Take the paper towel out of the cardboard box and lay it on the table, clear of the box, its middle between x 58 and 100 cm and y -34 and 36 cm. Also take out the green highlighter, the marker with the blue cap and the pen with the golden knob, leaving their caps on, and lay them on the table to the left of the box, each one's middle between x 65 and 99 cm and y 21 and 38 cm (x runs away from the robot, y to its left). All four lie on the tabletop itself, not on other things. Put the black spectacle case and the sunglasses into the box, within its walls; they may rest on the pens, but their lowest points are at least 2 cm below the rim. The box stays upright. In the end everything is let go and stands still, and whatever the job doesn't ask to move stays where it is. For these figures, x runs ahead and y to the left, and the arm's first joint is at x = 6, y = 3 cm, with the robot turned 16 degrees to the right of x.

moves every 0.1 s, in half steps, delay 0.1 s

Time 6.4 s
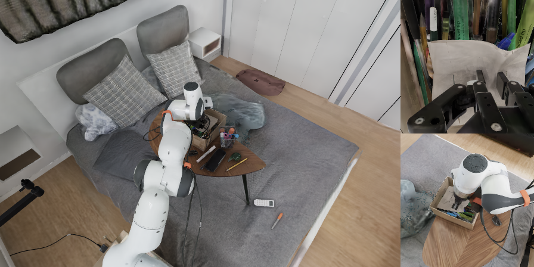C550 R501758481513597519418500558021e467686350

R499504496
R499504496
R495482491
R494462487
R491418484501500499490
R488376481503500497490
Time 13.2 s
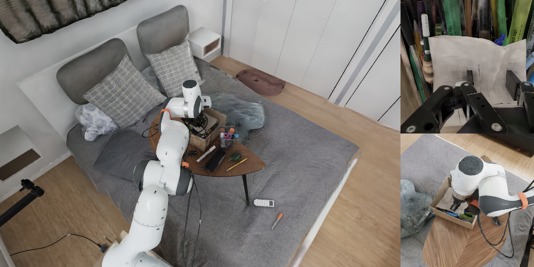C550 R500758481513598515422501562046e466690353

R505506503504498499460
R505506503504496499460
R503508500503498500460
R503508495500498500468
R499508493499498501477
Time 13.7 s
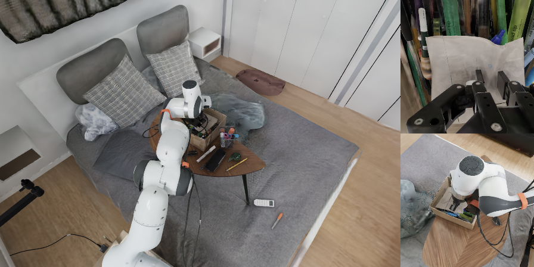C550 R500757483514597518421500562019e466690353

R499508490499498501487
R499508490499498501489
R499508490499498501489
R499508490496498501489
R499508490
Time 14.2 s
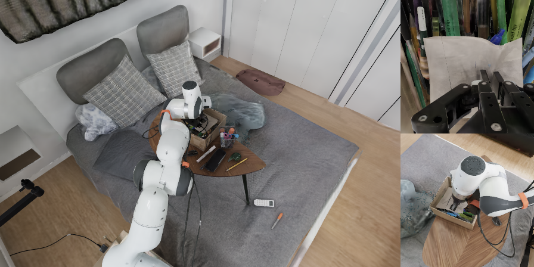C550 R500757483514597519421499562012e466688352

R499508490
R499508490
R499508490
R499508490
R499508490
R498494489
R495482486
R494462484
R491444481
R491418484500498500490
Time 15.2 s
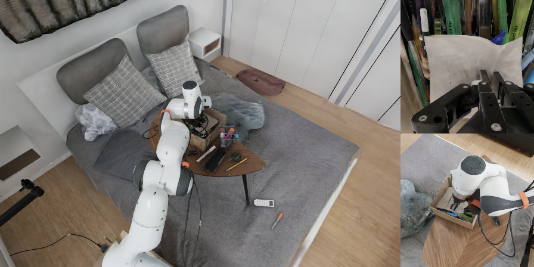C550 R500757482514597518421500561012e466688352

R489396491503498497490
R488382492506498497490
R488378492506498495490
R488388492506498495490
R489402494504498496490
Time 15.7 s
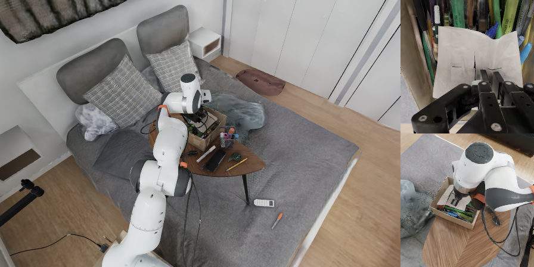C550 R500743480516597520421500562012e465683349

R489430497
R489454499
R490470504
R490476504
R490476504
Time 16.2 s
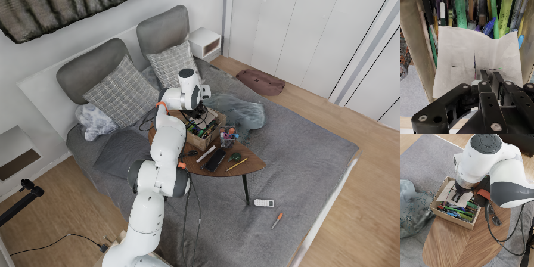C550 R500735479517596522421500561012e464680347

R490476504
R491476505
R494478505
R497486505
R501494504
R503502503
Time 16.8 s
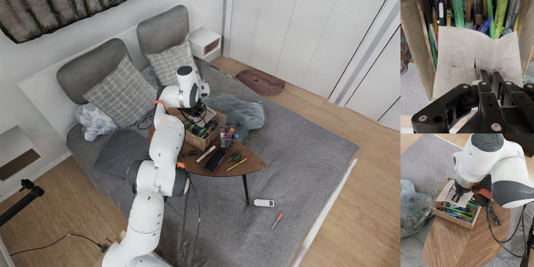C550 R498732479517596522421500561012e463680347

R503506503
R503506503
R503506503
R503504503
R503502503
R501500504
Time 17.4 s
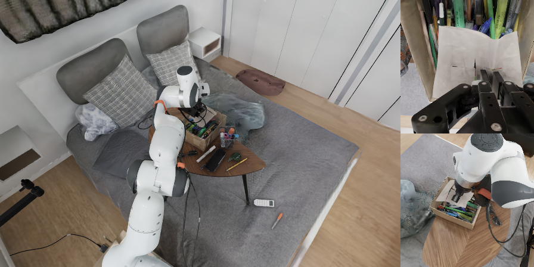C550 R498732479517596521421500561012e463680347

hold
hold
hold
hold
hold
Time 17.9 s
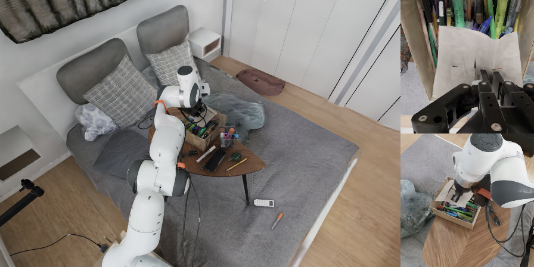C550 R499732480517596522421500561011e463680347

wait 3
R480496510503500497490
R461492519506500497490
R427488538512500492490
R404484551515500489490
R386490559519502485490
R379498560521504484490
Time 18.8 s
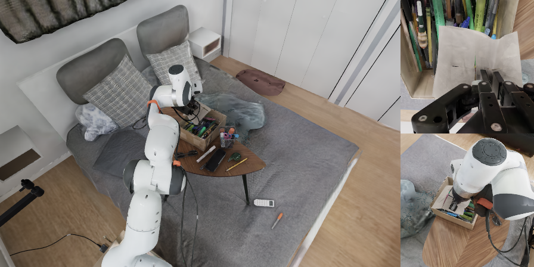C550 R487730486519595527419500558011e459681349

R380506561522504483490
R383512559524504481490
R388522557524504484490
R391530558522504486490
R409562549515504492490
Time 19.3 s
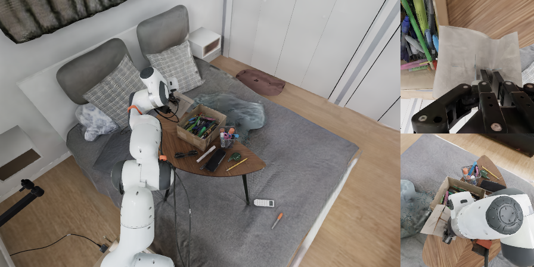C550 R462731498528588539418501557011e448683352

R427590541509504495490
R459616532501506501490
R483630526495506507490
R497626521495506510490
R500618518495506510490
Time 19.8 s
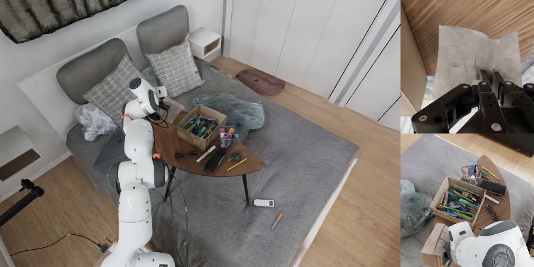C550 R449750502529588538417503556011e442691356

R501596516499504511490
R499576514502504509490
R499558511504506507490
R501548507504506507490
R500528506505506506490
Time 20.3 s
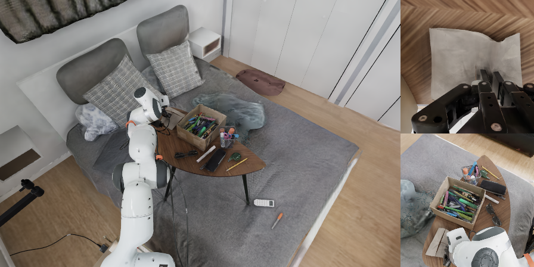C550 R449768504528589535417504556011e442700360

R501516504505506506490
R503506503505506506534
R503502503504506504534
R501500501504506504533
R503500500504506504524
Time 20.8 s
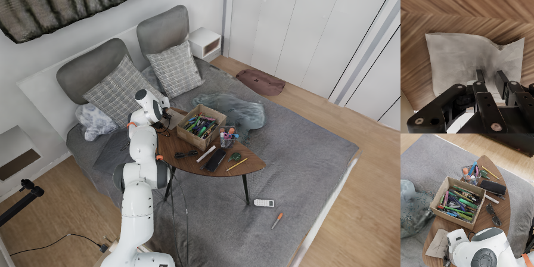C550 R449770504527589536417503556026e443701361

R503502500504504504515
R503502497501502504505
R502504496
R497504494
R493502495
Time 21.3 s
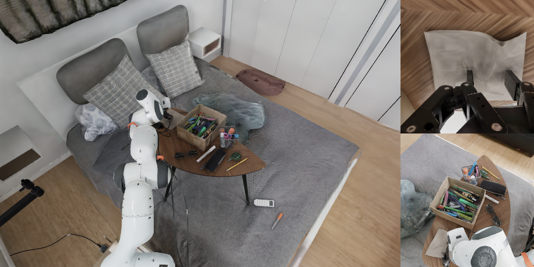C550 R450770505527589537419500558045e443701361

R493500495
R496498496
R499496496
R502496496
R503496497
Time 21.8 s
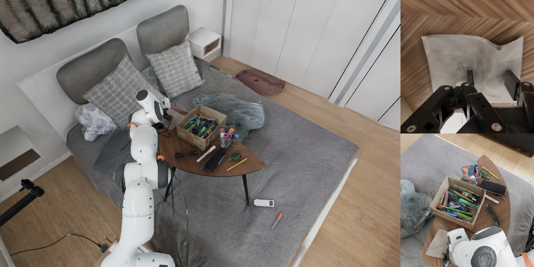C550 R449771505526589537419500558045e443701361

R501496499
hold
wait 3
R493480490
R490458482
R489416472500500503500
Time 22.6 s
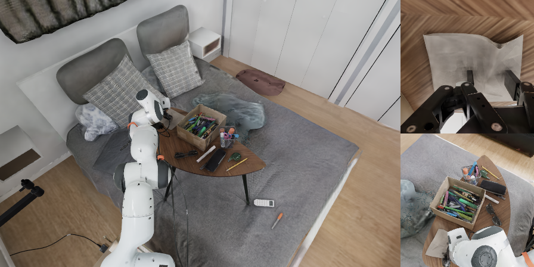C550 R449770504526589537419499558045e444699360

R491382465500502506500
R511356458498502515500
R530344452495502521500
R581378446493498528474
R621416443493496531474
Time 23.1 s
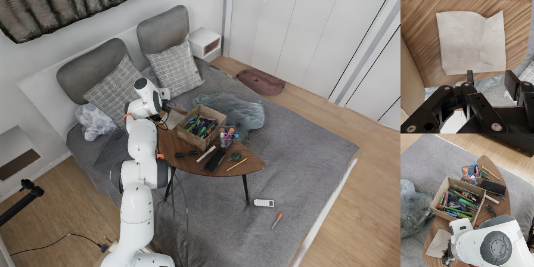C550 R450746500519590538420492559044e446688355

R652466442491496532477
R665496444491494532487
R651516450493494531500
R637522458494494529500
R592534474496494522500
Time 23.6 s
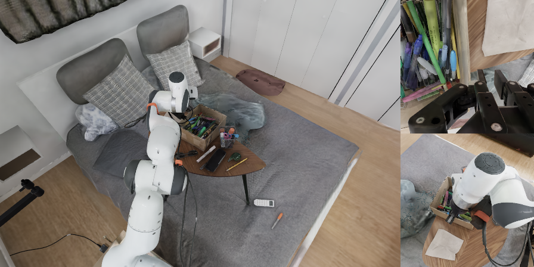C550 R479738491501594535423478560019e461680348

R556542493498494515500
R519538507498494510500
R499528514500494506500
R495514515500494503500
R499504514
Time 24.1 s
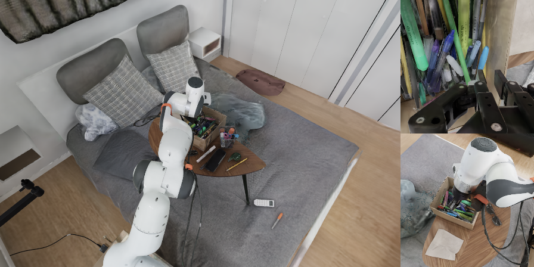C550 R489744487493594533424474560019e468682347

R505502514
R506502513
R506502513
R508500512
R507498510
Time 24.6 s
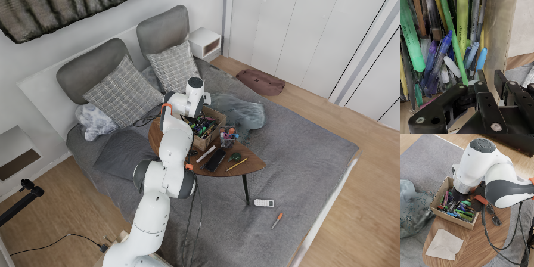C550 R489745488492594533423473558019e468683347

R504496507
R501496504
hold
hold
hold
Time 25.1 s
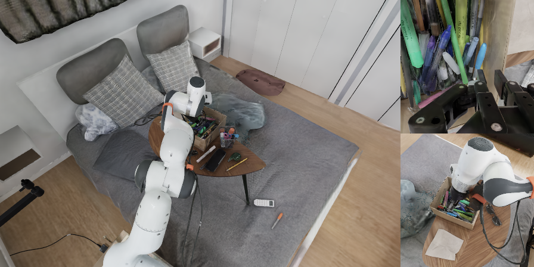C550 R489744489492594534423472558019e469685349

hold
R502500496
R502500496
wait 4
R498520504
R495542512
R496558517
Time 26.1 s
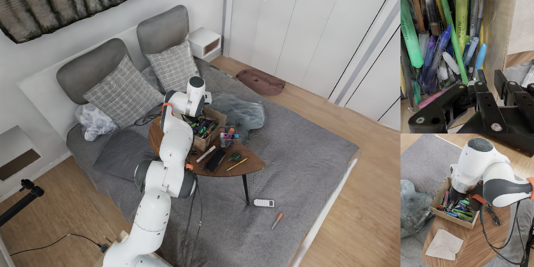C550 R489745489492594533423473558019e469685349

R497568521
R502560523
R505548520
R505538517
R506534516
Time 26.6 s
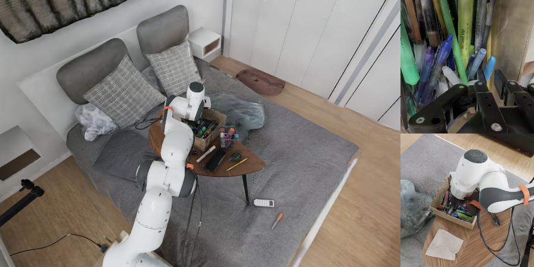C550 R488755490491595532423474558019e469689351

R504524513
R502516511
R502516511
R502516511
R502516511
R501516510
R501516510504500499481
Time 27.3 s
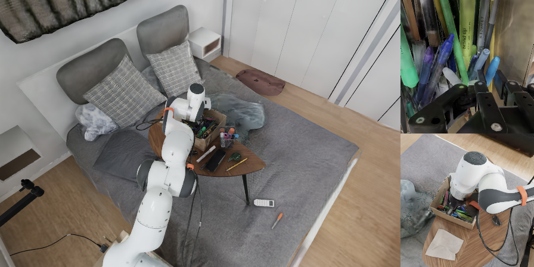C550 R489757491492594532423473558019e469690352

R500516508503500500481
R500514503500500500484
R501514499500500500489
R501514499500500500490
R501514499500500500490
R501514499
R501514499
R501514499
R501514499
R501514499
R501514499
R501514499
R501514499
R501514499
R501506499
R500496497
R500488497
R500480497
R499466496
R496454493
R495422486500498497490
R494390478500496494490
